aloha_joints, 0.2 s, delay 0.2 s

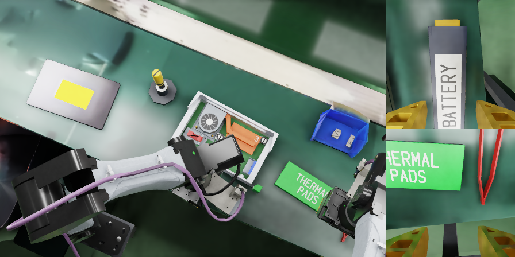R joints -7 79 56 -66 0 -1, 218 -257 103, 0 0 -100, -10 -99 0, 39. L joints -45 92 47 -38 10 53, 175 18 24, -3 -20 -98, -99 15 0, 39. Camera 57 -7 1064, 22 9 -97, 39 -92 0
[-0.784, 1.613, 0.816, -0.655, 0.171, 0.931, 0.42, -0.122, 1.387, 0.969, -1.152, 0.003, -0.015, 0.42]

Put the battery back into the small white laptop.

[-0.784, 1.634, 0.792, -0.607, 0.170, 0.922, 0.43, -0.122, 1.387, 0.969, -1.152, 0.003, -0.015, 0.42]
